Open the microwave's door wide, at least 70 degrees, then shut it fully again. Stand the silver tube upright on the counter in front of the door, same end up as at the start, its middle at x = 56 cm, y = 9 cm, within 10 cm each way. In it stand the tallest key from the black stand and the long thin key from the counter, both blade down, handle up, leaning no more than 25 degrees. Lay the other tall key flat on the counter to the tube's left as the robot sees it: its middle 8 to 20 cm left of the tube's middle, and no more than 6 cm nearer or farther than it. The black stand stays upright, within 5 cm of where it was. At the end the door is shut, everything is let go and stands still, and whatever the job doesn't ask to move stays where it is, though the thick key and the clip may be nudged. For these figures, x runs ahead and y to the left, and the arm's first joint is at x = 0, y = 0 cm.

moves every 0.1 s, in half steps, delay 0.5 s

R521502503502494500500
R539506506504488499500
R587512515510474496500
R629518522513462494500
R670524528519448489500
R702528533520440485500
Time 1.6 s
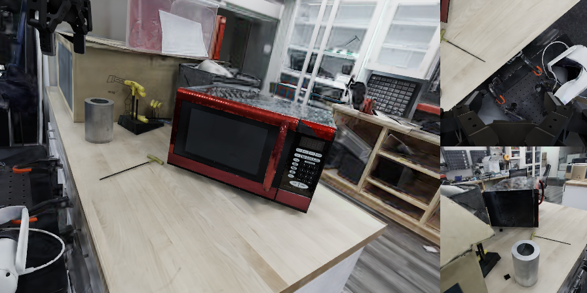C522 R425522378500600502491502400085

R722532536522432482500
R732534537521428479500
R739536538521426477500
R741538538522426474500
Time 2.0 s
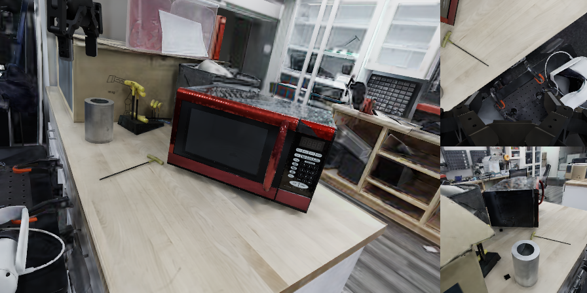C522 R436524380501600506503506400085

R741540538522426472500
R741540538522426470500
R741542538521426468500
R741542538519426465500
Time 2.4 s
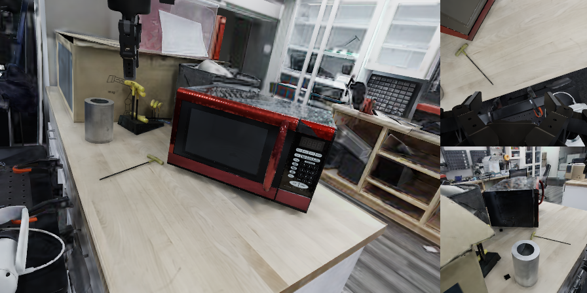C522 R462527385506599516531514406085

R738542536518426463500
R736544536518428461500
R716540533517434463500
R695538530515442465500
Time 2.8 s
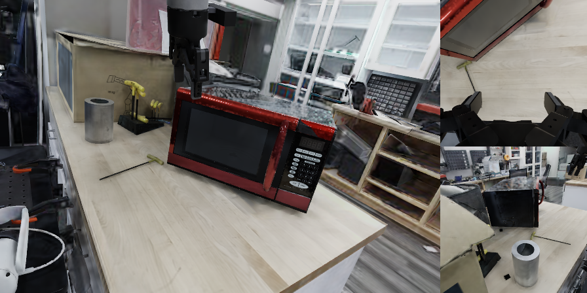C522 R487531389510596526557516419085

R655532522510454472500
R620526518507466477500
R579518512504478485500
R546512507503486491500
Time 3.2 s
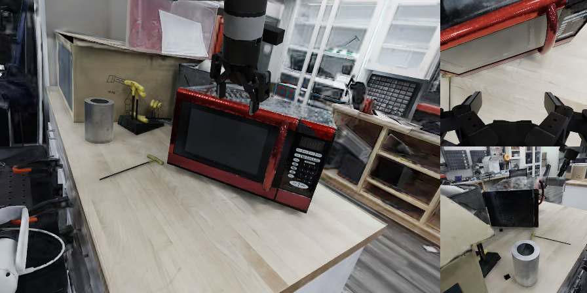C522 R520536394515591539583510445085

R525508502501492496500
R512506500
R504506499
R502504500
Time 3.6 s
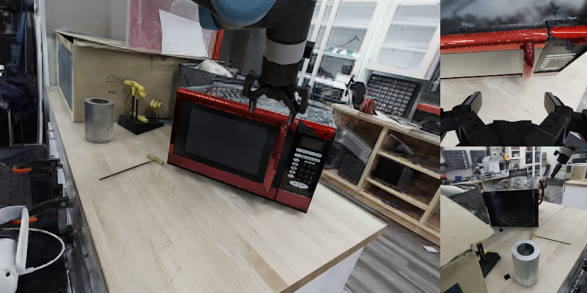C522 R538539397517587545592502461085

R500504500
hold
hold
hold
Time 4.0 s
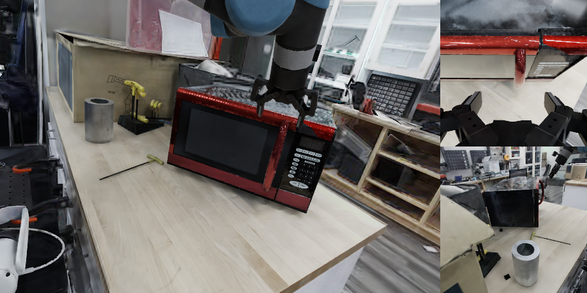C522 R541540397518587546593500464085

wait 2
R505516507
R512532514
R525566529500500500487
R535594543500500500487
R541610552500500498473
R541618558500500498473
R534602551500500498470
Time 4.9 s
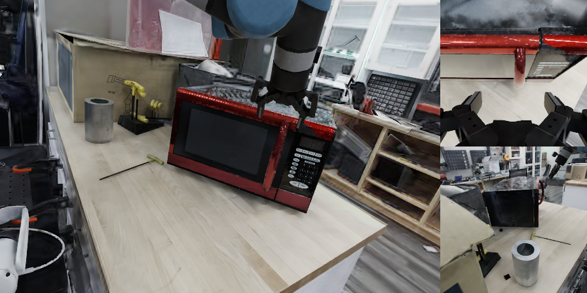C522 R541541397517587547593501464085

R525584545500500498478
R517558532500500500476
R510538523500500500484
R506522515500500500474
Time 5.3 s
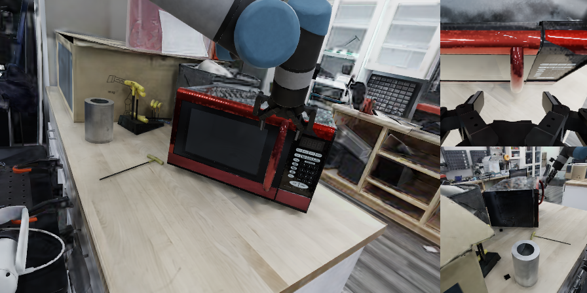C522 R544550401517587547593501464076

R504512510500500500479
R503506506500500498482
R503502504500500498486
R503500504500500498492
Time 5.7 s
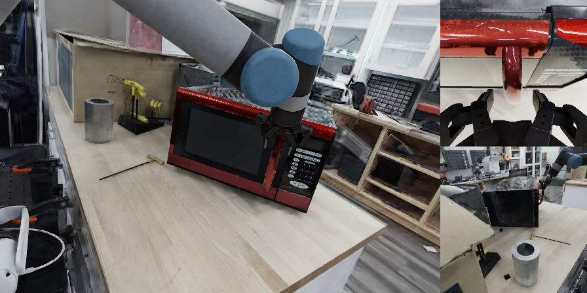C522 R548561407517587547593501464052

hold
hold
hold
hold
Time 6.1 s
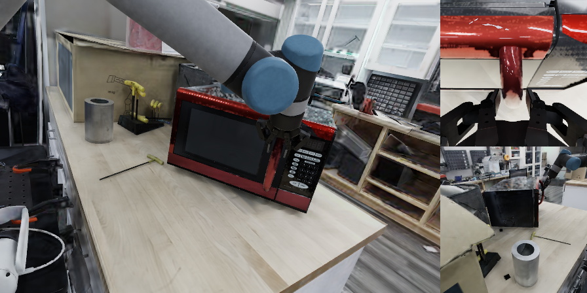C522 R548563408517587547593501464028

hold
hold
hold
R498502498500500500494
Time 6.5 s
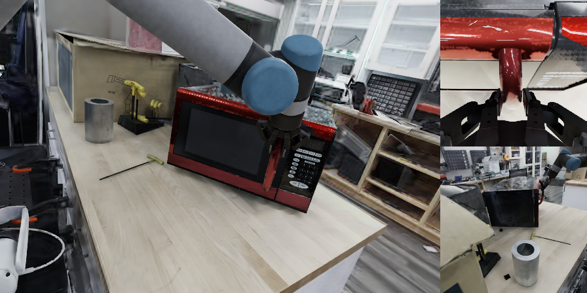C522 R549563408518587547593500464028

R498502498500500500494
R497500496500502500472
R495500493500502500472
R489498479500508500474
R474492466500512500476
R454492438500524500476
R436492415500534500476
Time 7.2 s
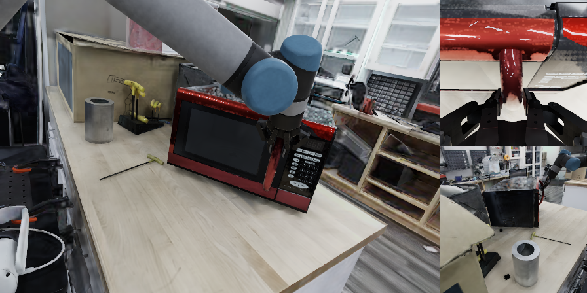C522 R548563408518587547593500464027

R417490397500542500490
R404490387500548500490
R391490385500552500490
R383490387500554500490
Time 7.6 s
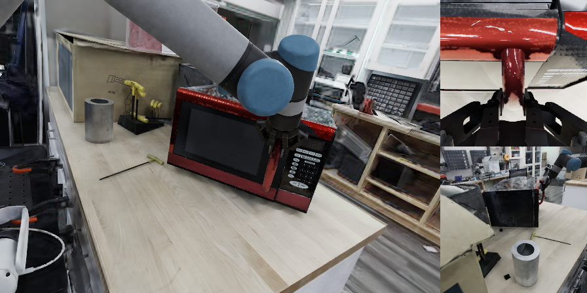C522 R547563406519587546592500461023

R374492394500554498490
R367492399502554498490
R360492408502554498490
R355492413502554498490
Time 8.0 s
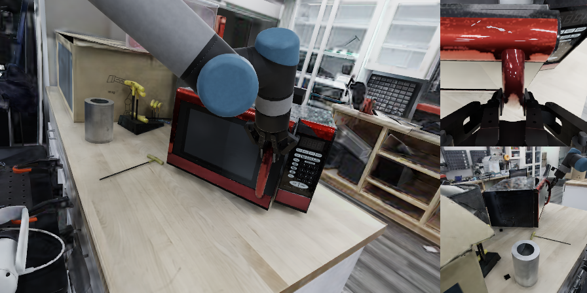C522 R538563393528587541584500445023

R351492424502556498490
R348492431500556498490
R343492441500556498490
R340494448500554498490
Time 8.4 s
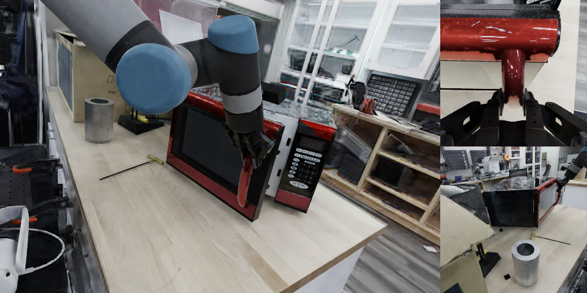C522 R523562379537587534569499428023

R338494458502554498490
R335494465502554498490
R334494475502554498490
R333494483501554496490
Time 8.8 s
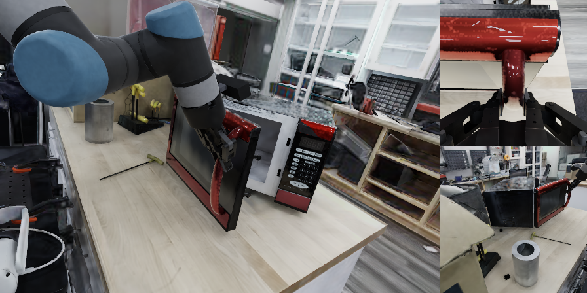C522 R508562371543587525553498415023

R333494494499554496490
R334494501499554496490
R350494509499550496490
R365494515500544498490
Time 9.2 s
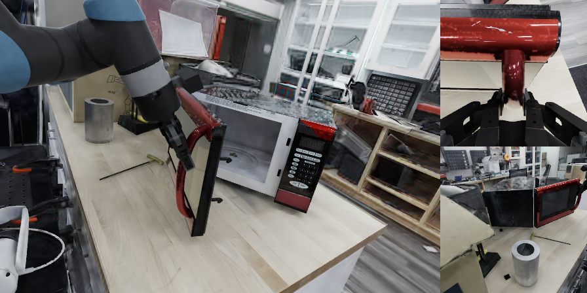C522 R486562364549586513529498404023

R394494519500536498490
R418494519500526498490
R448494514500518498490
R469494511500510498490
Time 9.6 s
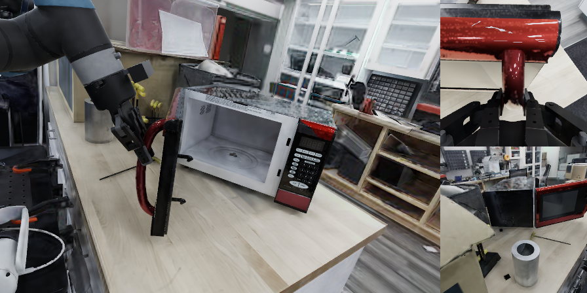C522 R469561363551586503509498400023

R485494506
R493494505
R496494503
R498494502
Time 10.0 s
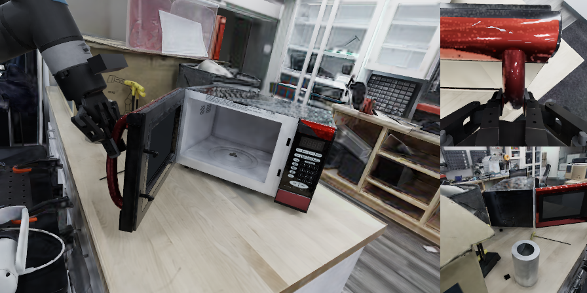C522 R454561365551586494492497400023

R500494502
R500494502
R500494502
R502494502
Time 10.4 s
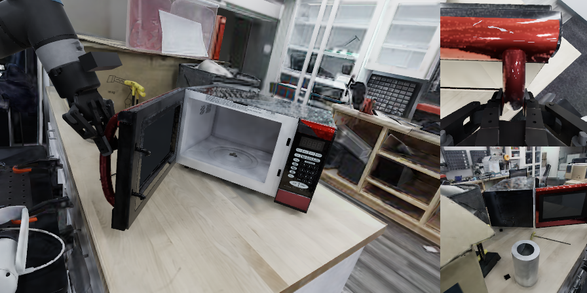C522 R452561366551586492490497401023

R502494502
R504494501
R504494501
R504494501
R517494495502496498490
R533494489502492498490
R566494482502482498490
R598494477502470498490
R630496476500460498490
R650496477500454498490
R666496486500450498490
R671498494500448498490
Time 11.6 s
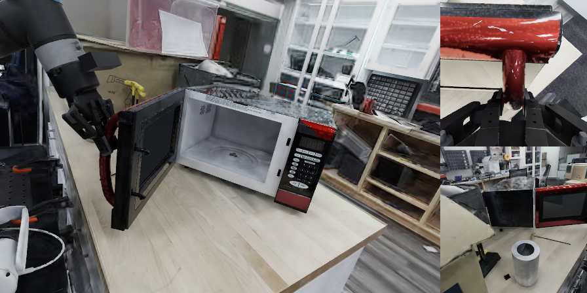C522 R452561366551586493491498400023

R675498505500446500490
R674498515502444500490
R674498528502444500490
R672498536502444500490
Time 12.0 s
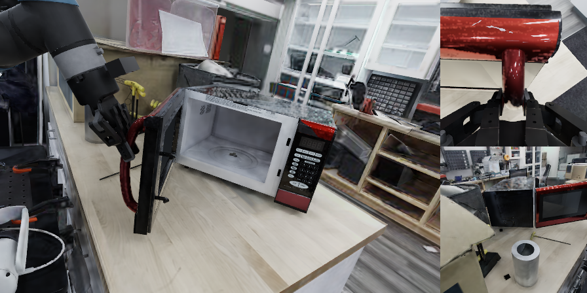C522 R467561363551586503509498400023

R669498549502444500490
R665498557502444500490
R660500568502444500490
R656500577502444500490
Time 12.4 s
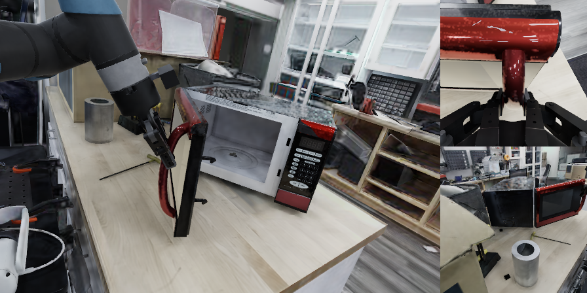C522 R487562364548587514531498405023

R651500588502444500490
R647500597502444500490
R640500606502444500490
R633500613502444500490
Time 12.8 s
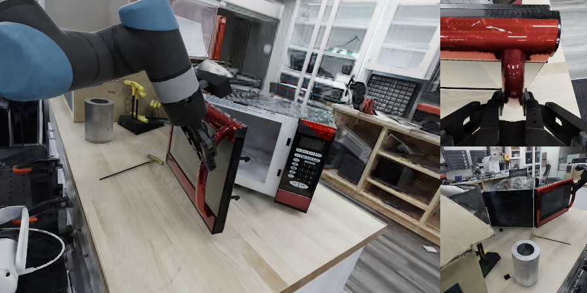C522 R504562369544587524550499413023

R624500620502444500490
R617500626502444500490
R602500622502448500490
R589498616502452500490
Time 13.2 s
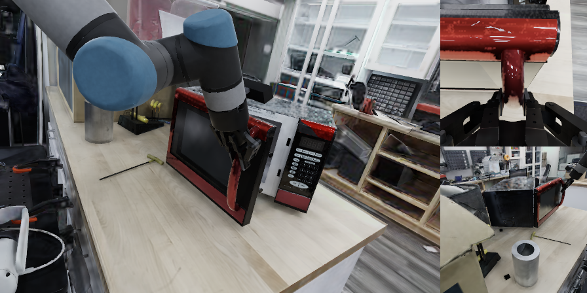C522 R524562380535587535570500429023

R570498596502462500490
R553498579502470500490
R537496559502478500490
R529496544502484500490
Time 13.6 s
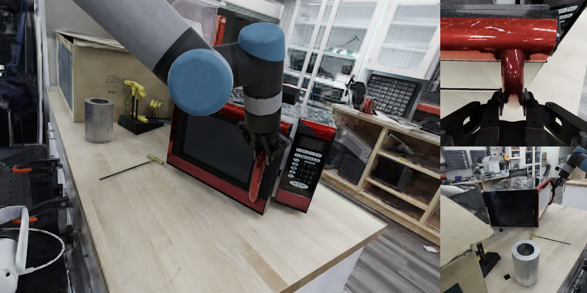C522 R539563394526587542585500447023

R519496529500490500490
R513496520500494500490
R510496511
R507496507
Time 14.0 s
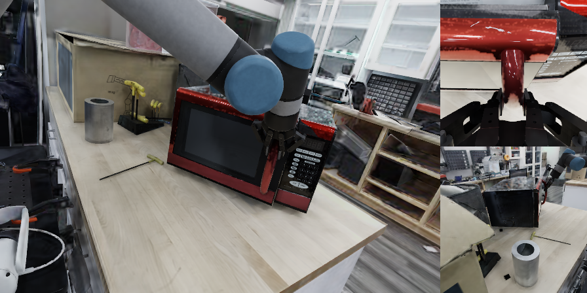C522 R546563404520587545591501459023

R505496503
R505496503
R504496501
R504496501
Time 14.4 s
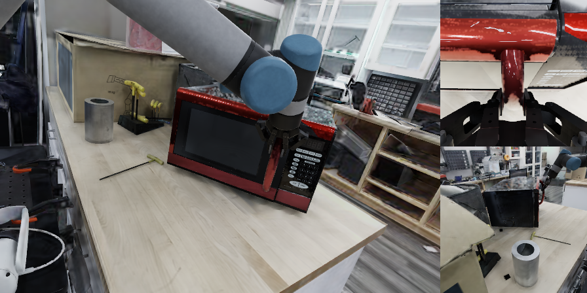C522 R548563408517587546593501464023

R504494501
R504494501
R504496501
R504496501
R504496501
R504496501
R504494501
R504494501502500498523
R502494502502500498523
R501478492502500498523
R497462482502500498523
R483436468500498498523
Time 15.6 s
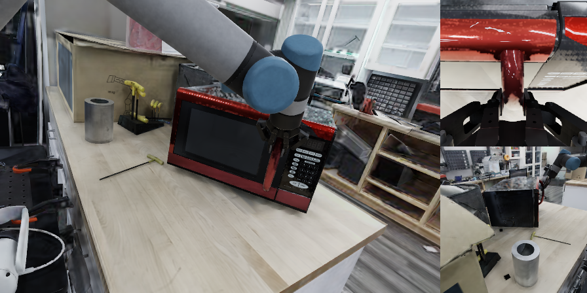C522 R548563408517587546594501465023

R469418456500498500510
R429420462496492501500
R394426470492486503500
R349444489486478504500
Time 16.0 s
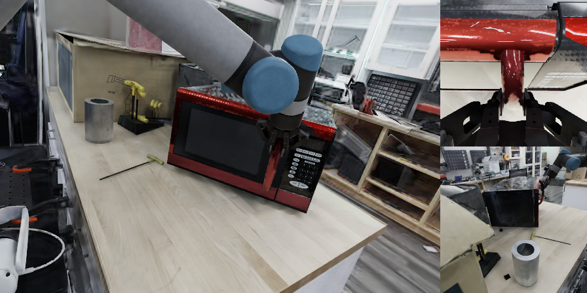C522 R548563408517587547594501465030

R317460506482472503500
R293478524480466503500
R282492540478462503500
R275504553478460503500
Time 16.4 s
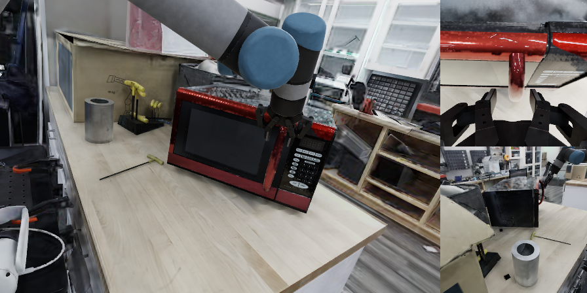C522 R543552404517587547594499467046

R275512561478458503500
R276518571476456502500
R279522577476454502500
R282526584476452500500
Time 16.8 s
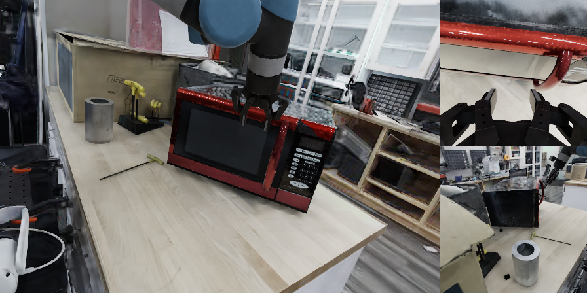C522 R525546405512590543597498477047

R285528590476452500500
R288530598476450500500
R291532603478450499500
R296534607477448497500
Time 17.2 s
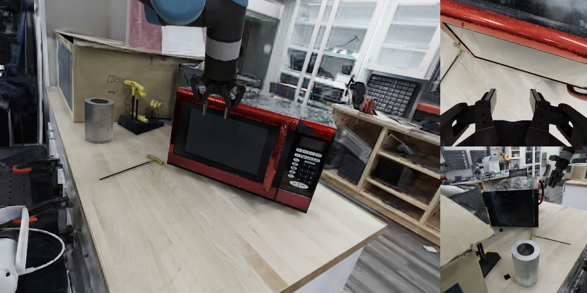C522 R495546414504594535600497496047

R299536610477448497500
R301538614479448497500
R304538618479448495500
R304540620481450495500
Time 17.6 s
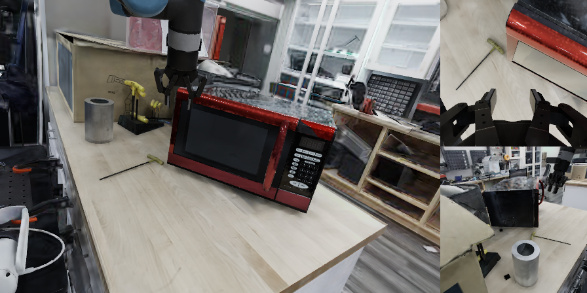C522 R473548425499596527599496514047

R306542621481450495500
R307544623481450495500
R309544625483452495500
R313544622483454493500
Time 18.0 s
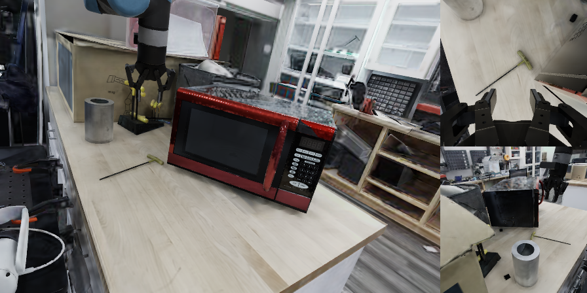C522 R449552439496598519593497536047

R314542620485456492500
R332540607485460492500
R349536596487464494500
R380532575489472494500
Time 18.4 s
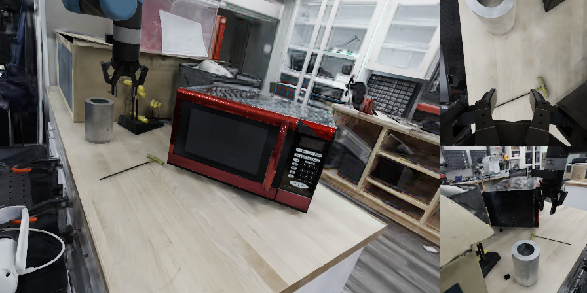C522 R426555454496599511584498555047

R408526557491480495500
R441522537493486497500
R465516522496492499500
R483514511
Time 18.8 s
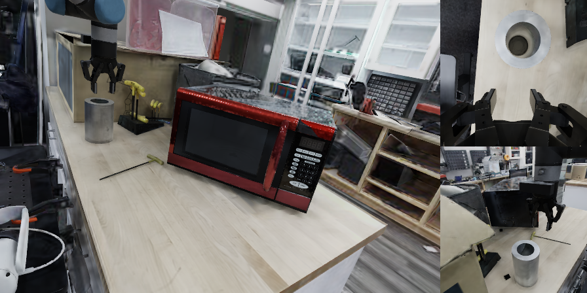C522 R404559468498600504572499570047

R494512503
R498510500
R502510500
R502508500
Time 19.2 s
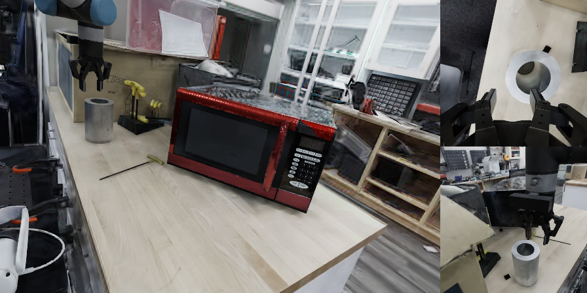C522 R391562477500600501564499577047

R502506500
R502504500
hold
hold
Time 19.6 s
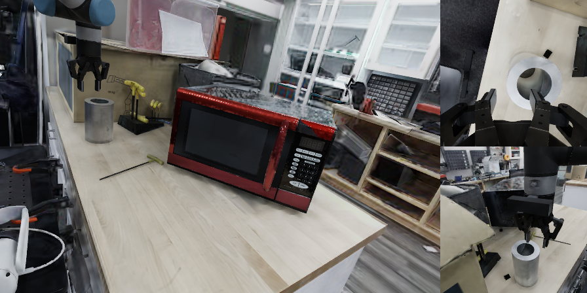C522 R390562477500600501563500577047

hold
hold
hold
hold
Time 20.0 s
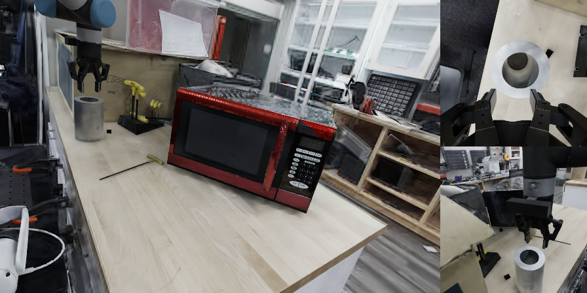C522 R390563477500600500563500577047

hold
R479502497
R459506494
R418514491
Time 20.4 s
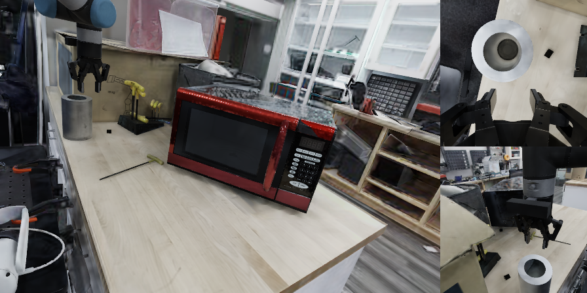C522 R390563477500600500563500577047

R383520488
R375530487
R379536488
R411560489
R440582493
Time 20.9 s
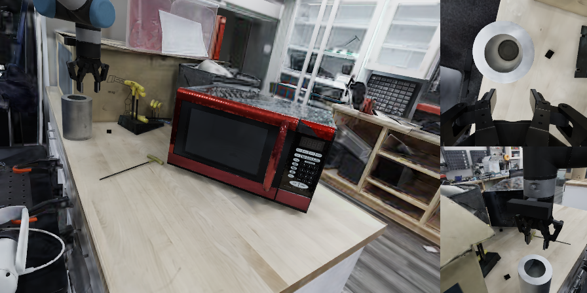C522 R387564477500600500564500577047

R465588495
R481586495
R489566496498500500492
R493548495498500500492
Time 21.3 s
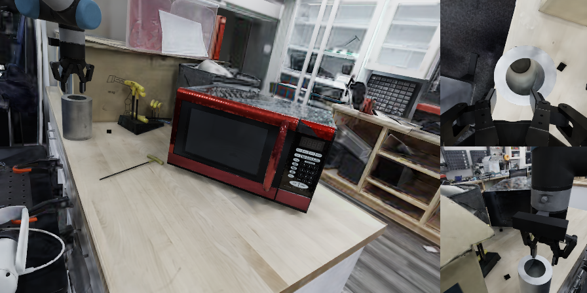C522 R375567476500600500564500577047

R495532497498500500485
R495520497498500500485
R495514497500500500480
R495510497500500500484
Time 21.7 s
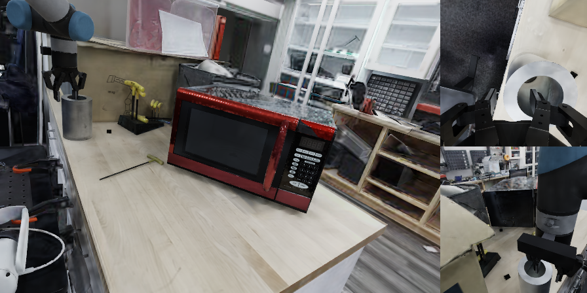C522 R370577476500600500564500577047

R495510497500500500464
R495508497500500500468
R498506498500500500472
R498504498500500500477
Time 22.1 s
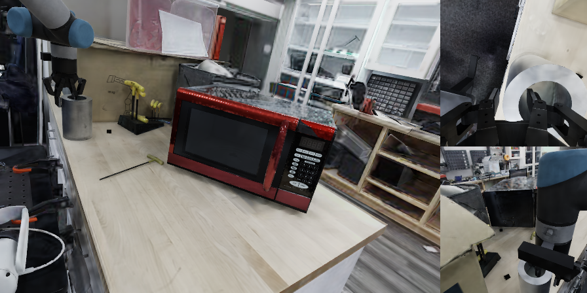C522 R369579476500600500564500577037

R499496496498500500480
R500496498498500500480
R500496498498500500480
R500496498
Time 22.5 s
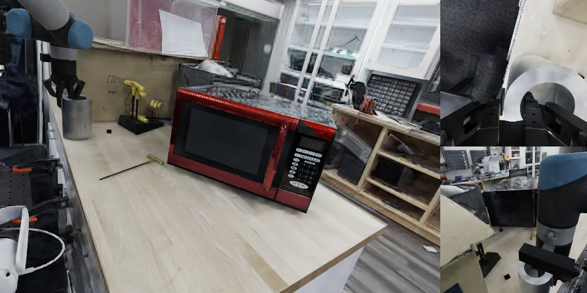C522 R369580475500600500564500577020

R500496498
hold
hold
hold
hold
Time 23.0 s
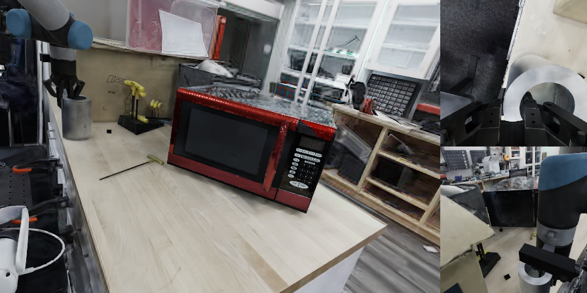C522 R369580475500600500564500577020

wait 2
R501484496
R505470495
R523462480
R542454469
R573454450
R599456432
R619462417
R631466407
R638470400
